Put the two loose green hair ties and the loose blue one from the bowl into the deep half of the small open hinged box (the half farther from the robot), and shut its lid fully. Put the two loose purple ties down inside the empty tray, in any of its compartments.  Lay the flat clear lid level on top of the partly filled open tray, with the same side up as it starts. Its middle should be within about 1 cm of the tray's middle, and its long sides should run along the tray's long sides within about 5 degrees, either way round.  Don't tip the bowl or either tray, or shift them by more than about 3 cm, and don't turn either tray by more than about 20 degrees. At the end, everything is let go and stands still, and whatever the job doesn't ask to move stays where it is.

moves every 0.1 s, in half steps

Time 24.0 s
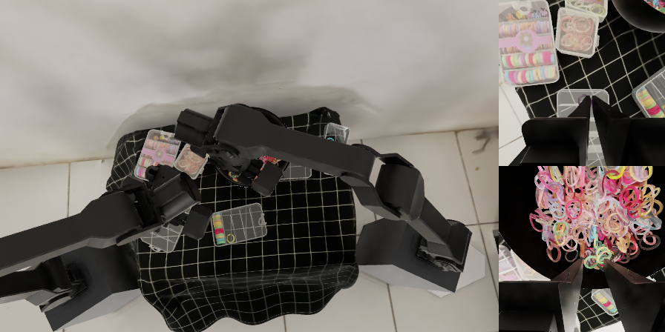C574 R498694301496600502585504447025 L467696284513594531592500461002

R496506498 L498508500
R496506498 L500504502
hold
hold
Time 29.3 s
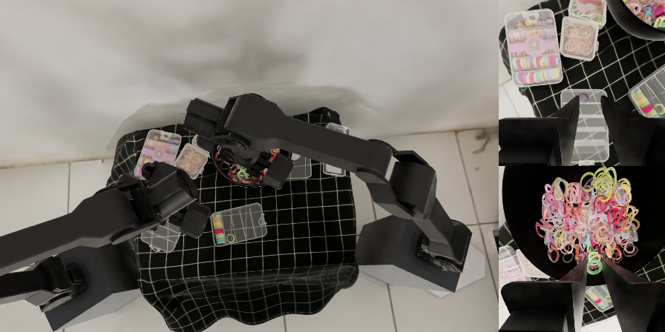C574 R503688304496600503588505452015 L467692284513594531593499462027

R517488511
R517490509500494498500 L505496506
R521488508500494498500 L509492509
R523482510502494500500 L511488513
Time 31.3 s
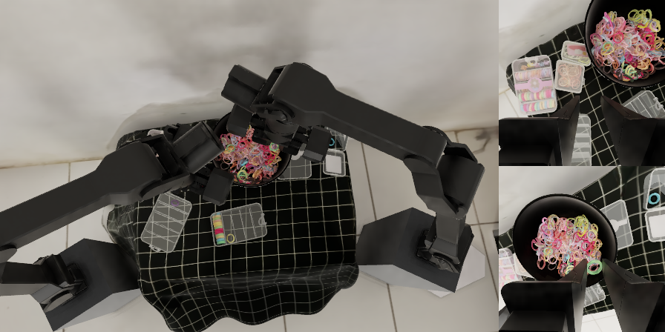C574 R519678311496600504595505468015 L478680297512595528593499463027

R523502512504480500500 L516490517
R525506512504476500500 L516490519
R523508512504478500500 L514494519498500502500
R523512512504478498500 L516496519
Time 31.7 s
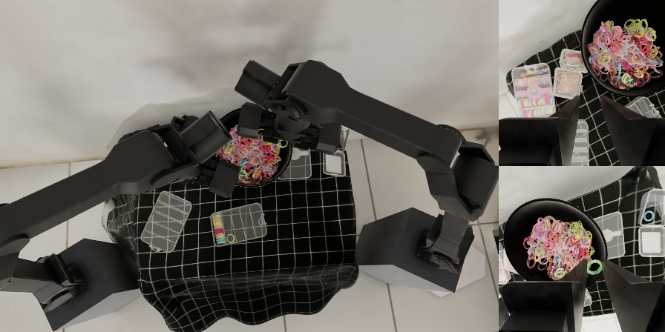C574 R523679314495600506598506483015 L481679301512595527593500463027

R523514512504478498500 L516498519496500500500
R523514512504478498500 L516502517
R523514510504478500500 L516504519496500502500
R523514512504480500500 L518504519
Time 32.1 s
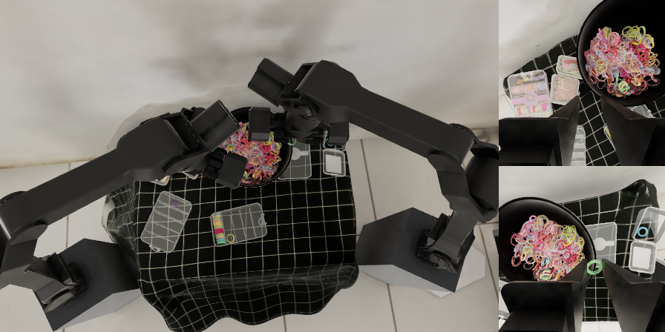C574 R528682316495600507600506499015 L484679304511596525593499463027

R523514512504480498500 L516506519
R521512512504480500500 L516508517496500500500
R523512512504478500500 L516508517
R523512512504478500500 L516506517
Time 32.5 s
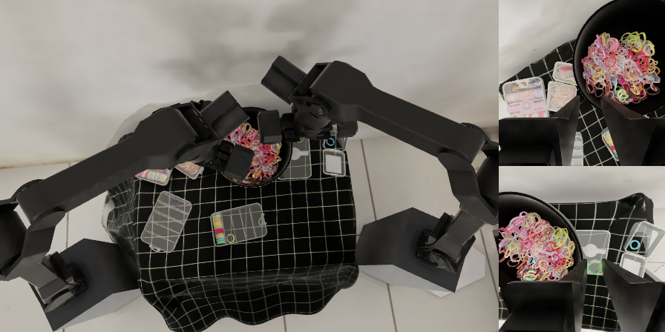C574 R533685318494599508599505513015 L487681308510597523593499463027

R523514510504478498500 L516506517496500500500
R523514512504480498500 L516506519
R523512514504480500500 L514506519496500502500
R523514510502478500500 L516508517
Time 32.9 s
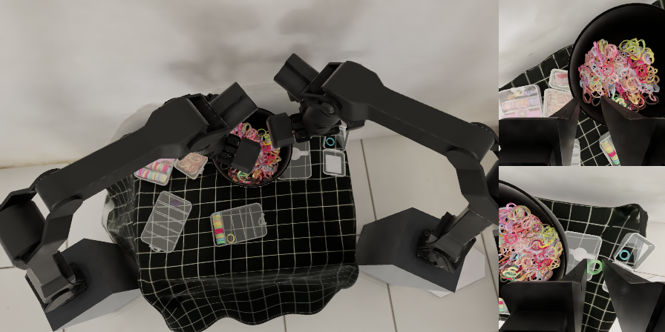C574 R537687321493599509596504528015 L490683311509597521593499463027

R523514510504478500500 L514508519
R521512512504478500500 L516506521498500500500
R521512512504480500500 L516506519496500500500
R523512512504480498500 L516506517
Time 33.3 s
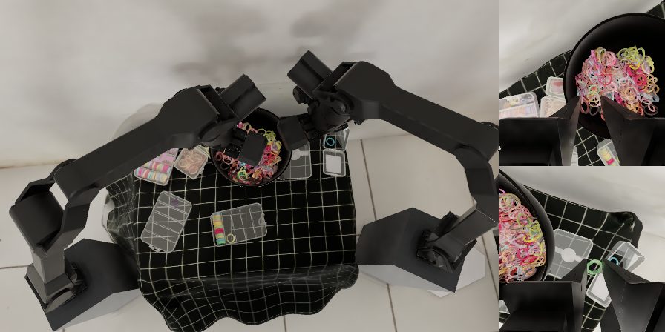C574 R542690323491599510591504542015 L493684315508598519593499463027

R523514512504480498500 L516506517496498500500
R523514512504480500500 L516508517
R521512510504480500500 L516506517498500502500
R513506507502486500500 L509504509
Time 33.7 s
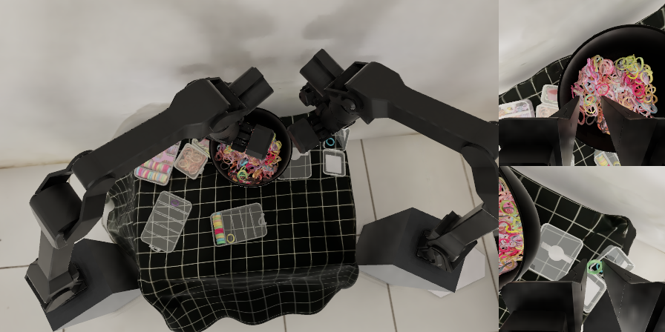C574 R546692325490599511584503554015 L496686318507598517593499463027

R512508505502488498500 L507504509498500500500
R515508507502486500500 L509504511
R515508507502486500500 L511504513498500500500
R513508507502488500500 L509504509
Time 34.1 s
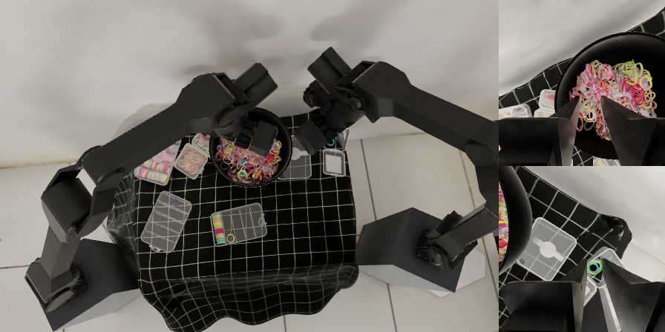C574 R548694326489599511579502561015 L498687320507598516593499463027

R513508507502490500500 L507506509498500502500
R513508507502488500500 L507506509
R513506507502490500500 L507506509496500500500
R508506505502490498500 L505504508
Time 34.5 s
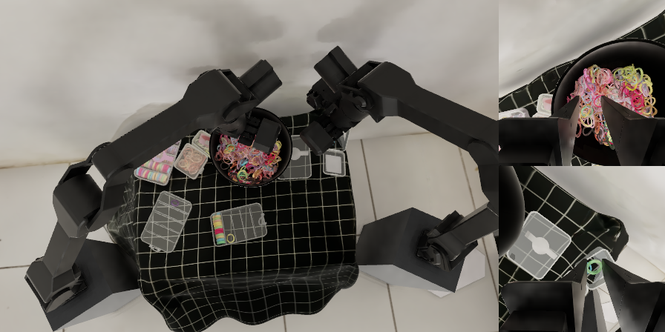C574 R551695327488599511574501567015 L499688321506599515593500463027

R508504503502490498500 L505506506
R508506503500490500500 L503504506
R506506503500490500500 L505504506
R506504503502492500500 L505504506
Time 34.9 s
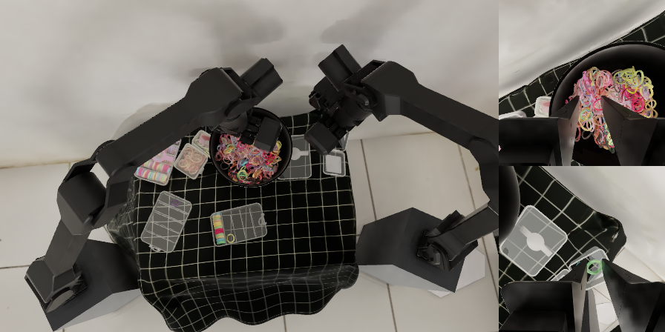C574 R552696328488599511570501572015 L500689322506599514593499463027

R504504504502490500500 L505504506
R504504502502494500500 L503502506
R504502502 L500504502
R504506502 L498506504
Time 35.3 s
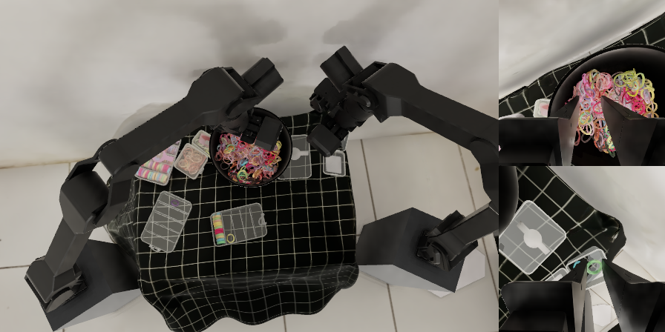C574 R553697328487599511567500574015 L500690323506599514593499463027

R504508504 L500510502
R504508504 L500510502
R502508504 L500510502
R502508502 L500510502
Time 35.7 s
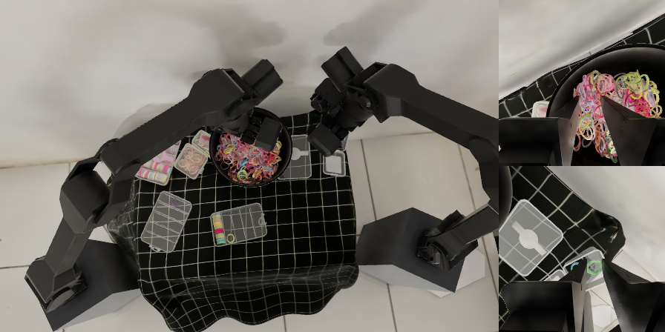C574 R553698329487598512567500574015 L500692323506599514593499463027

R502506502 L500504502
hold
hold
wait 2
R500508500 L500504502
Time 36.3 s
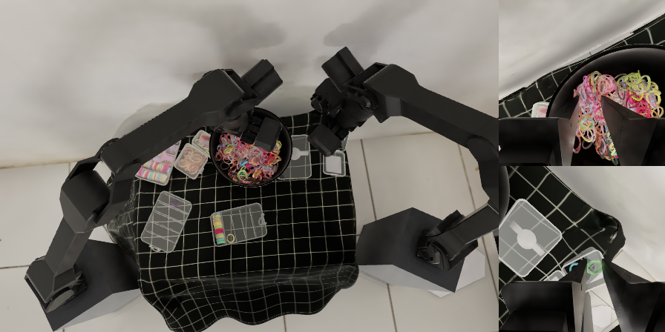C574 R554699329487598512567500574015 L500693324506599514593499463027

R504518498 L504508500
R504516498 L500508500
R500506500 L502512498
L500514500
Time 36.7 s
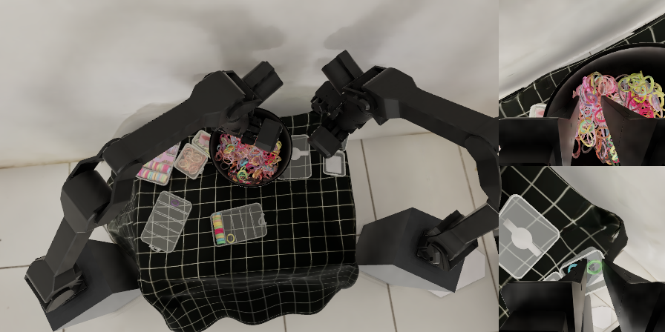C574 R554701329487599512567500574015 L500694324506599514593499463027

L500510500
L500504500
hold
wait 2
R500500500500500500514 L500500500500500500483
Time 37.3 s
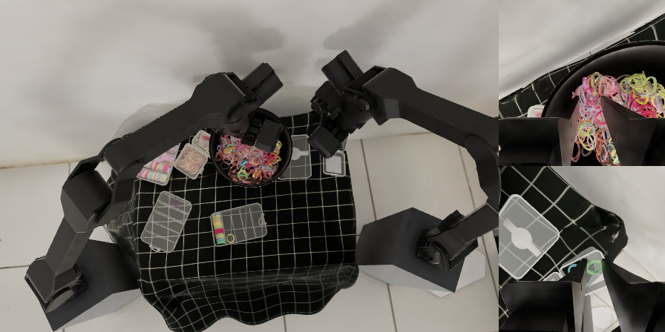C574 R554701329487599511567500574017 L500695324506599514593499463023

R500500500500500500511 L500500500500500500483
R500498500500500500506 L498500500500500500492
L500500500500500500494
L500502500500500502494
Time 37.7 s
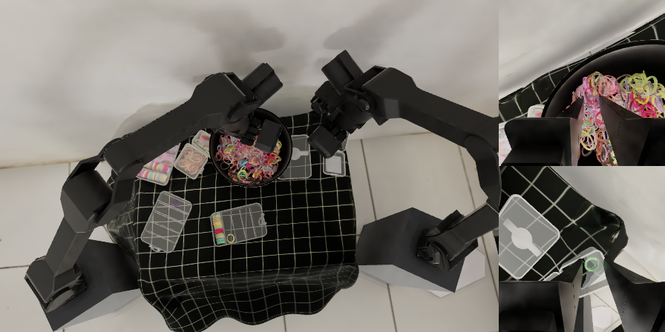C574 R554701329487599511567500574025 L500695324506599514593499463017

L502498500500500500494
L500500500
hold
R502472500 L498478496
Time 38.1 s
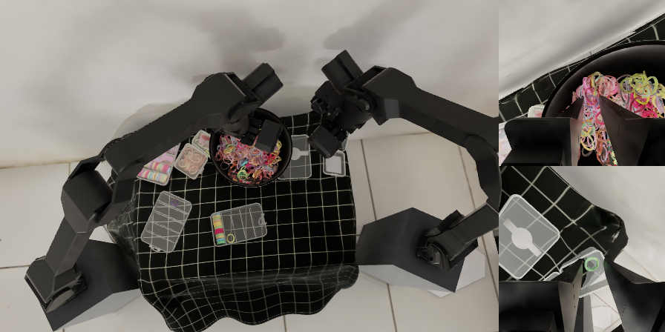C574 R554701329487599512567500574025 L500695324506599514593500463017

R500442498 L497454492
R500454500 L499464494
R502486498 L500488496
hold
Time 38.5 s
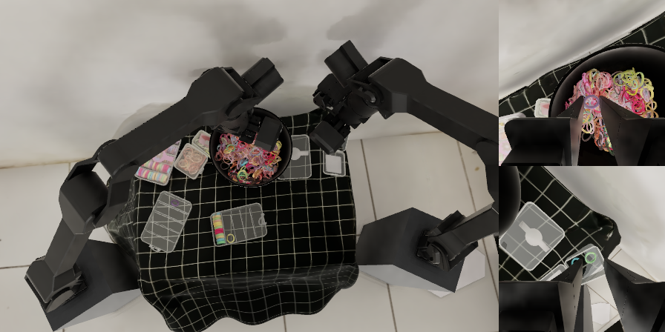C574 R554694329487599511567500574025 L500690323506599514593499463017

hold
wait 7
L494492495
L485486487
L482484481
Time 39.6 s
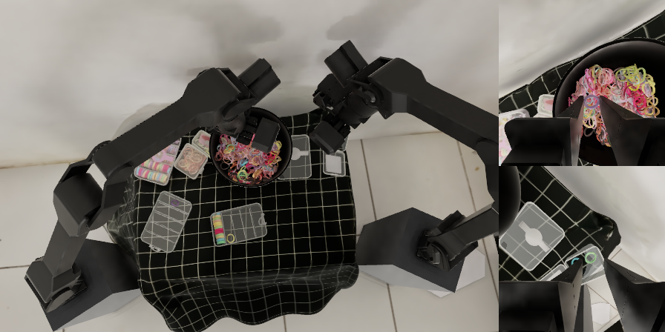C574 R554694329487599511567500574025 L498688321506599514593500463017

L480484482
L481484484
L481484484
L489490489
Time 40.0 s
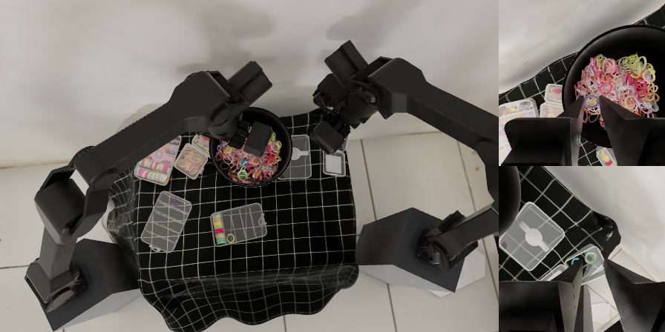C574 R554694329487599511567500574025 L494685318506599514593500463017

R471480492500498500500 L472478474
R440458485498494500500 L452460458
R446462485 L463470467
R467476491 L487488487
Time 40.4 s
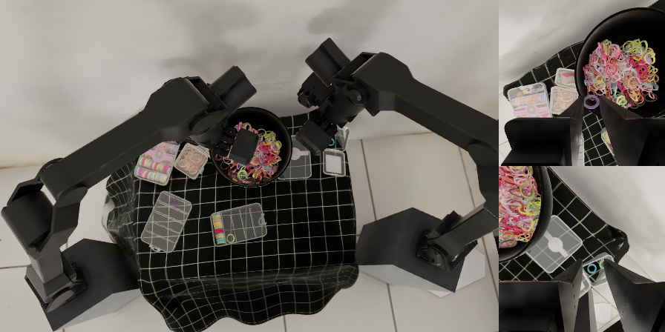C574 R546688327487599510565501576025 L488679313506599514593499463017

R478484496500498500500 L497500494
R475484494 L495498494
R475482494 L494498497
R475484494 L496498496
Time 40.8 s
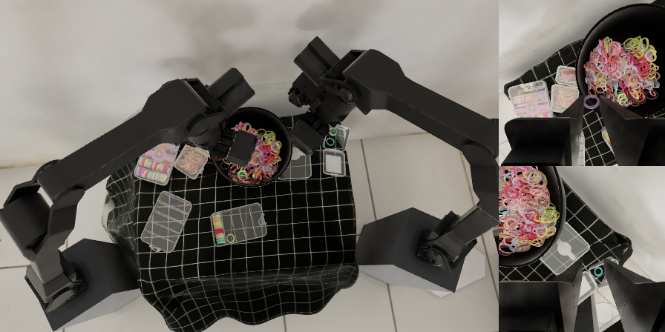C574 R540685325487599510564501577025 L487679312506599514593499463017

R478484496500498500500 L496498496
R480486496 L496496496
R480484496 L494496495
R477484492500496500500 L491498493
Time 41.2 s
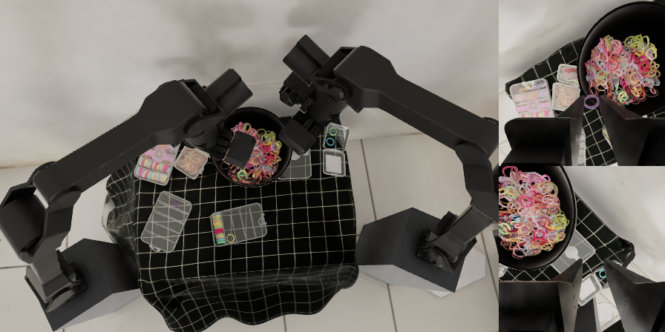C574 R536682325487599510563501578025 L486678311506599514593499463017

R475482494 L491498489
R484488495 L491498493
R482492496 L489498491
R477492494 L485502485
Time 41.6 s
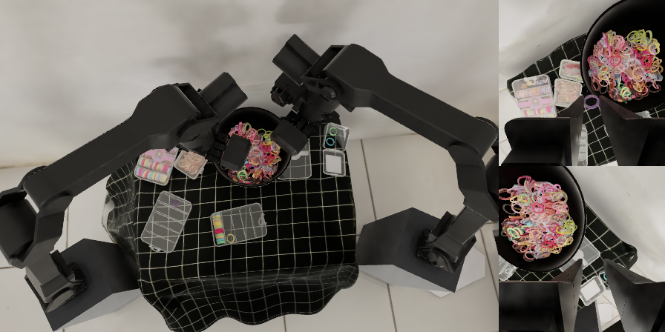C574 R532680324487599510562501578025 L485678309506599514593499463017

R475494494500496500500 L482504483
R473496494 L482506483
R473502494500494500500 L485508485
R473504494500494500500 L485510487
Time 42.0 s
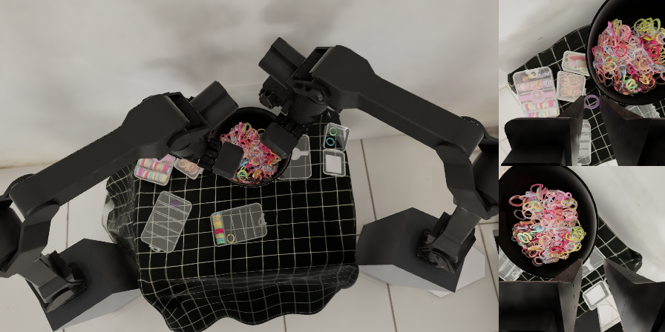C574 R526679322486599509559501580025 L481680306506599514593499463017

R473506494500494500500 L483512485
R475508494500494500500 L483512485
R475510494500494498500 L483512485
R475510494500494500500 L485512485500500502490
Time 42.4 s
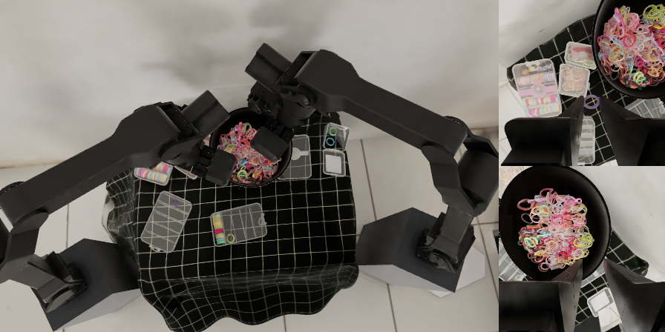C574 R521681321486599509556501583025 L477682303506599514593499463016

R475510494502494500500 L485512485
R475510494500494500500 L485510485
R473508494 L483512485
R474508496500494500500 L485512485
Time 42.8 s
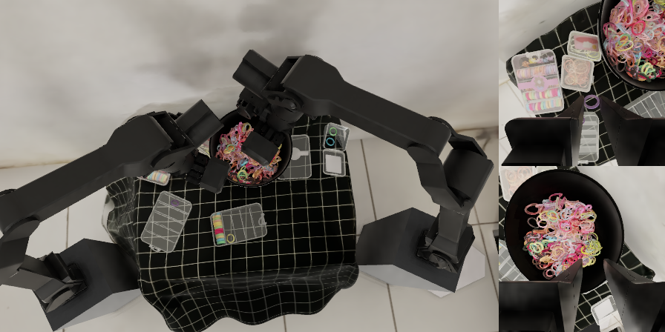C574 R516683320486599508553501585025 L474684300506599514593500463016

R473510494500494500500 L485512485
R475510494500494500500 L485512487
R475512494500494498500 L485512485
R476510496502494500500 L485510485
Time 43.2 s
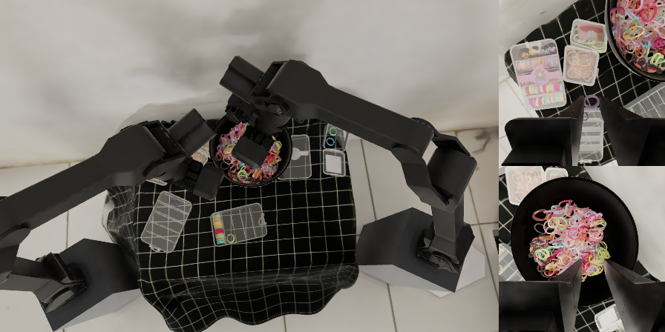C574 R511685319486599508550500587025 L471687297506599514593500463016

R475508494502494500500 L485510485
R475508494500494500500 L485512485
R473510494500494500500 L485512485
R476510496500494500500 L485512485498502500490
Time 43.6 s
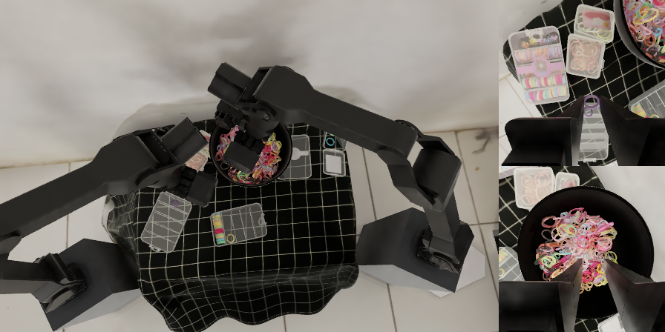C574 R506687318486599507546500589025 L468689294506599514593500463016

R475510494 L483510487
R477508494500496500500 L485512485
R486506497 L489506491
R488504497500496500500 L491506491
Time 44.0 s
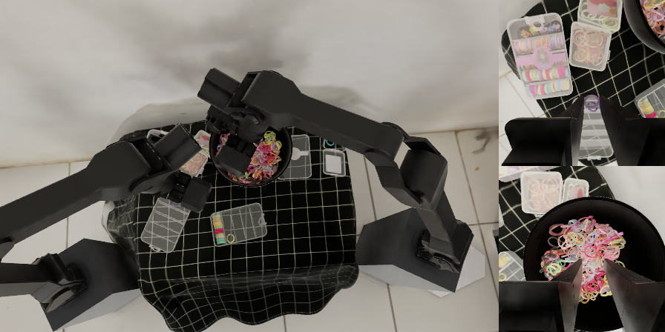C574 R502689317485599507543500590025 L465691292506599513593500462016

R484506497 L491508491
R484508497500496498500 L489510491
R486506497 L491506493
R488504497500496500500 L491506493
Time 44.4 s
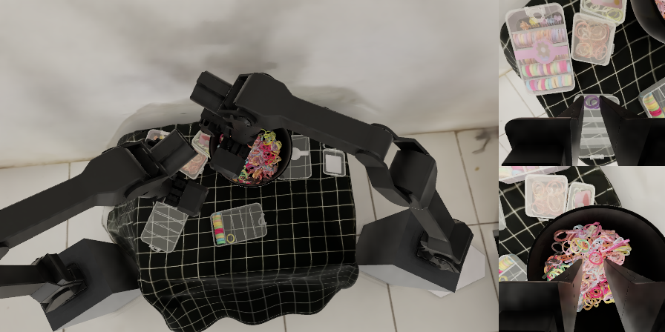C574 R499690316486599506541500591025 L463692290506599513593500462016

R488504497 L491506493
R490504497500496500500 L494504495
R490504497 L494506495
R492502499 L494506495
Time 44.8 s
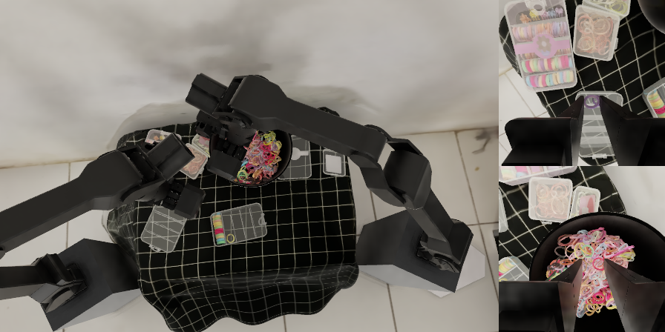C574 R497691316485599506539500592025 L462693289506599513593500462016

R492504499500498500500 L494504495
R492504499 L494506495
R492504499500496500500 L495506494
R494502499 L495506494
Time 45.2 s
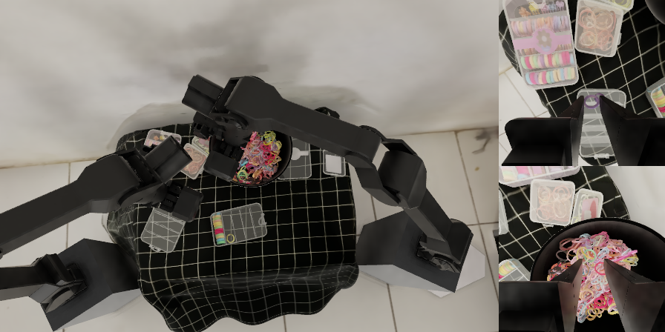C574 R496692315485599506538500593025 L461694288506599513592500462016

R494502499 L494506497
R494506499 L496508496
R494506499 L498508498
R494508501 L498508498
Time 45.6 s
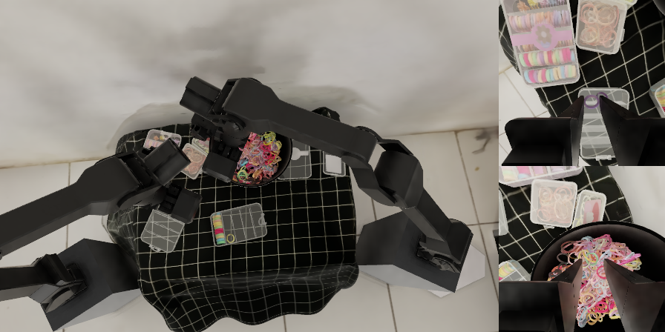C574 R495693315486599506537500593025 L460696287506599513593500462016

R494506499 L498506498
R494506501 L496508498
R498504500 L500504500
hold
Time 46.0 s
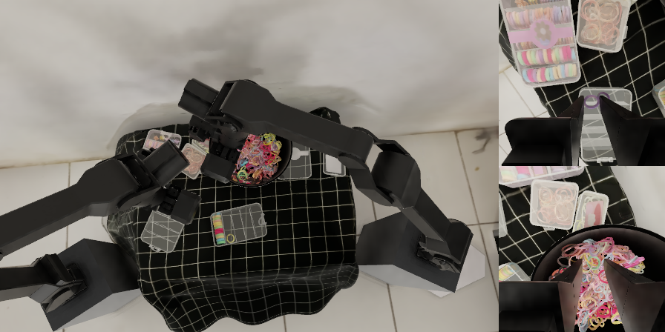C574 R494694315485599506537500593025 L460697287506599513593500462016

hold
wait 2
R500504502 L500508500
R500510502 L500516500500504500490
R498508500 L500516500
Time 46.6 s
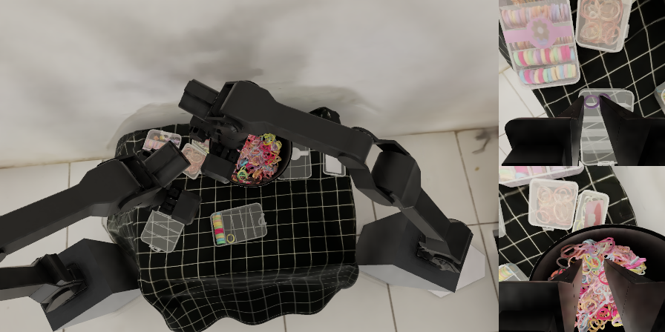C574 R494695315485599506537500593025 L460698287506599514592500461016

R500510502 L502506500
R500512500
R500512500
R500504500
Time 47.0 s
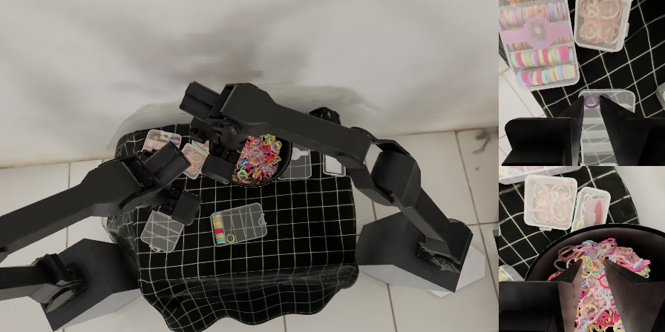C574 R494697315485599506537500593025 L460699287506599514592500460016

hold
hold
hold
R500500500500500500483 L498500500500500500514
R500500500500500500483 L498500500500500500511
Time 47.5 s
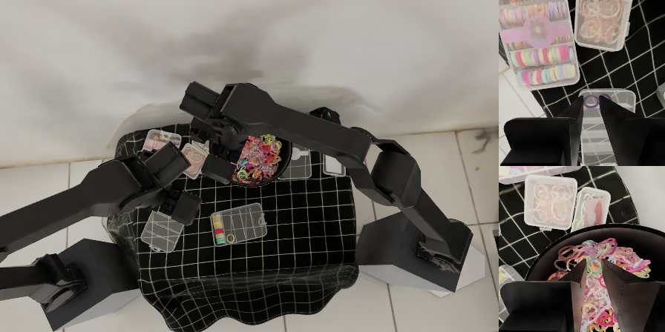C574 R494697315485599506537500593015 L460699287506599514592500460024

R500500500500500500494 L500500500500500500509
R500500498500500500495
R500500500500500500495
R500502500500500500495
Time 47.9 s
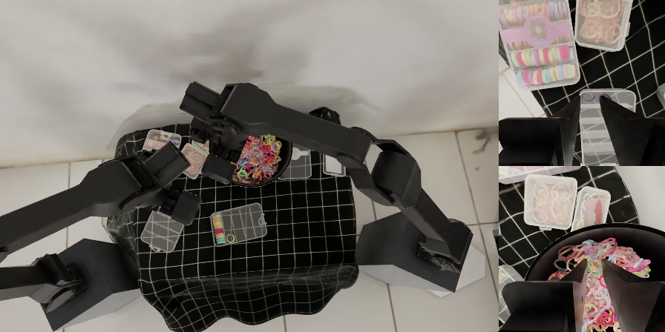C574 R494697315485599506537500593014 L460699287506599514592500460025

R500502502500500500504
hold
R504476500 L500472498
R508456497 L498442498
R506464497 L502454502
R502488498 L498486498
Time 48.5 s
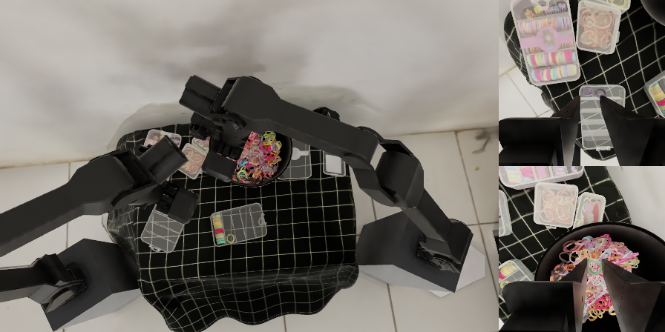C574 R495691315485599506537500593014 L460692287506599514592500460025

L500500500
hold
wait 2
R510494501
R520486500
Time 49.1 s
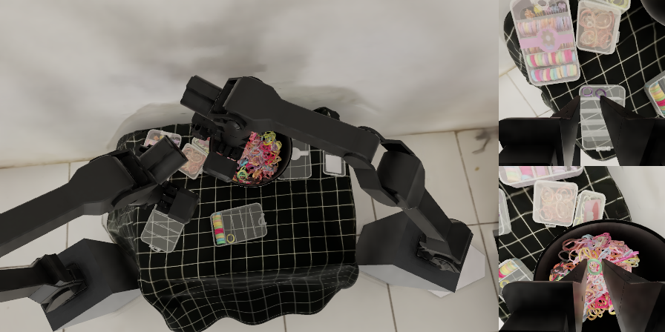C574 R496691315485599506537500593014 L460692287506599514592500460025

R526484504500500498500
R527484506 L502500500
R524484502
R526484502
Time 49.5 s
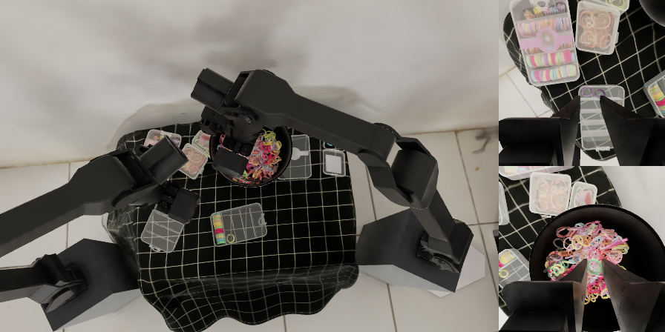C574 R501688316486599506538500593014 L460691287506599514592500460025

R518488500 L500502500
R518488500
R522486504500500498500
R526484504 L500502498498500502500
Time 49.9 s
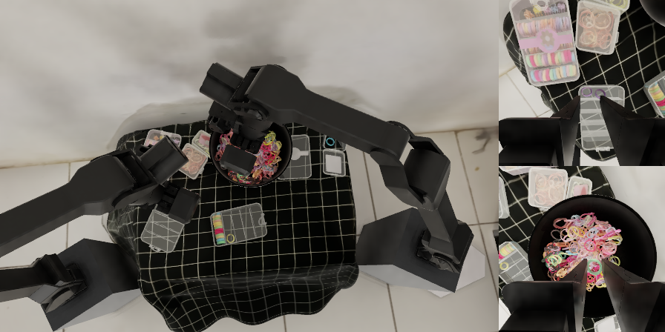C574 R505685316486599505538500593014 L460692287506599513592500460025

R526484504 L500502498
R524484502
R526486502
R526486504500500498500
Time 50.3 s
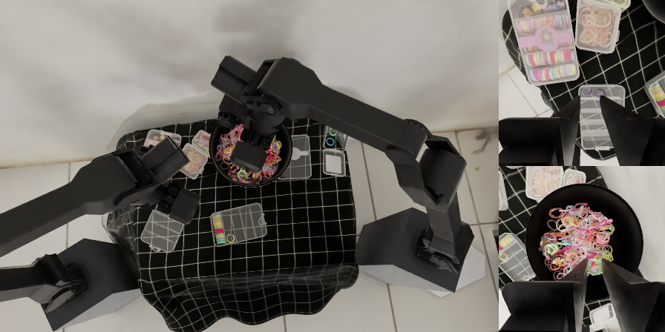C574 R510681317487599505538500593014 L460692287505599513592500460025

R520488502
R522488502 L502500500
R524486502
R520490502 L502502498498500500500
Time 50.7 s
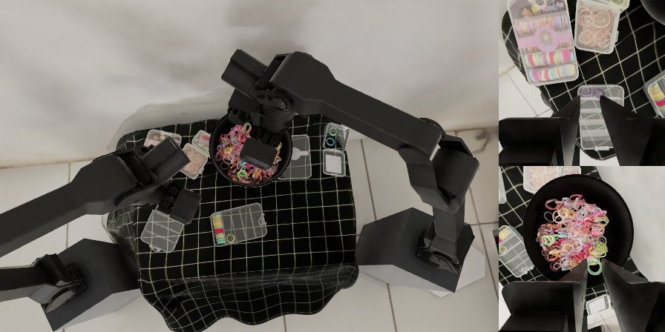C574 R514679318487599505538500593014 L460692287505599513592500460025

R520494502498500498500
R526496502 L502502498496500502500
R530498501
R528502504500500498500 L502502500
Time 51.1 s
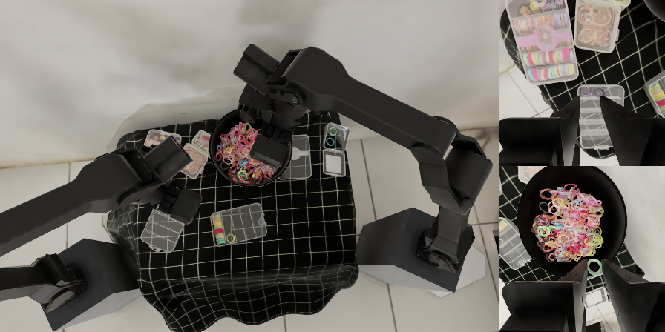C574 R519678318488599504538500593014 L460692287504599511592501460025

R526508504
R526510504500500496500 L504502498498500502500
R526512504
R526514504500500496500
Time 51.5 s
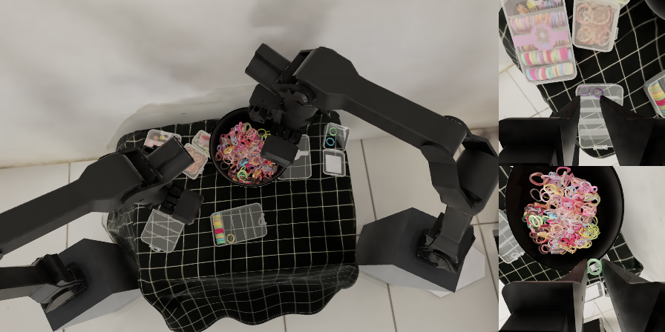C574 R525680319490599504538500593014 L461692286504599511592501460025

R526514504 L502502500498500500500
R524514504
R526516502498500498500 L504502498498500502500
R524514504498500496500
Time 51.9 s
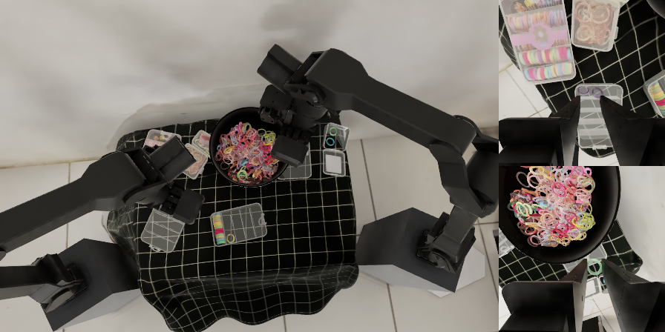C574 R530683320492600503538500593014 L461693286503600509592501460025

R526516504 L502500500498500502500
R524514504 L502502500
R526516502500498498500
R524514504 L502502500498500500500
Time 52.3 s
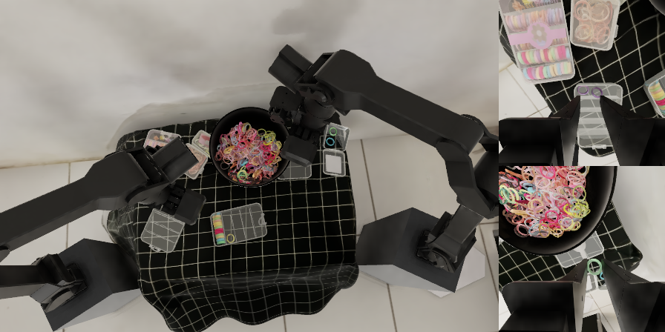C574 R535686320493600502537500593014 L462693286502600509592502460025

R526514504500500496500 L504502498
R526514504 L502502500496500502500
R524514502 L502502498
R524514504500500498500 L502502500
